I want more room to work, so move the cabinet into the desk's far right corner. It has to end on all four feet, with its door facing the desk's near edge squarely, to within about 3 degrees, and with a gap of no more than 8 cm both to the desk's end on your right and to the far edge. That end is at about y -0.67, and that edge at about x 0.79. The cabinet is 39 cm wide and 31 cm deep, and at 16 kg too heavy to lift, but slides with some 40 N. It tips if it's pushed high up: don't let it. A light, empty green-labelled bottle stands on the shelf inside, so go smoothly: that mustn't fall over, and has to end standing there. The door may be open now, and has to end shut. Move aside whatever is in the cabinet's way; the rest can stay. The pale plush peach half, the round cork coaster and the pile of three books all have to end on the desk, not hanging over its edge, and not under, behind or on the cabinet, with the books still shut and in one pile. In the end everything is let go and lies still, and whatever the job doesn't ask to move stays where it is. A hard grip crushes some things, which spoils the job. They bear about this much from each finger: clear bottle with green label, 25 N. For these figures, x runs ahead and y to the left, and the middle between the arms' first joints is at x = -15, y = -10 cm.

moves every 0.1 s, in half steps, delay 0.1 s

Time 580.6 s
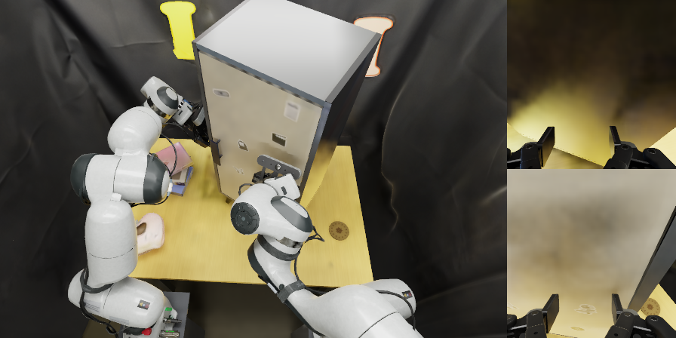C557 R523705375532567567590501456062e573646235 L469745442570568480473500404063e421654343

R494512511 L501494494
R496506503 L499496496
hold
R501496494
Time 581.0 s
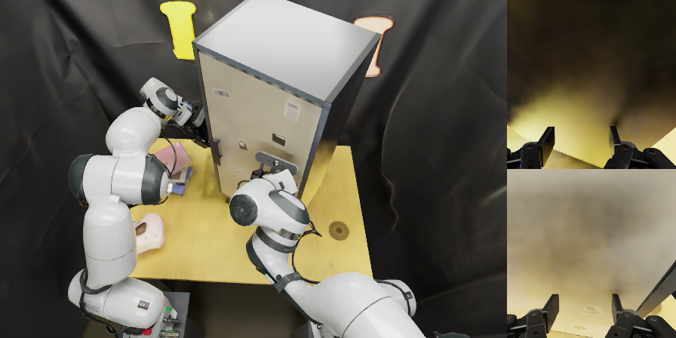C557 R522707377532569565590500456062e571644238 L469744440571568481473501404063e420653342

R503494493
R503494493
R505494493
R505494495
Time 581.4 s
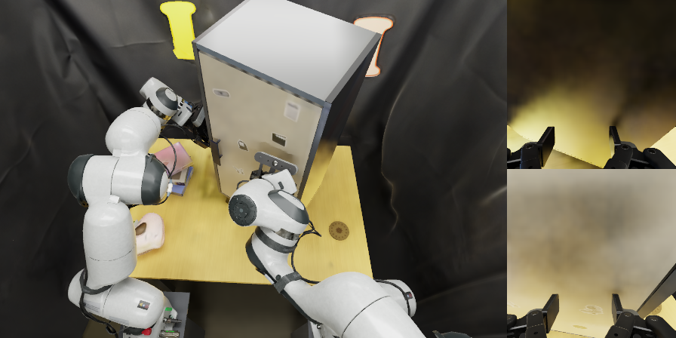C557 R522707377532569565590500457062e571644238 L469744440571568481473501404063e420653342

R507494495
R507494495
R507496495
R507498495
R507502495
R505504495
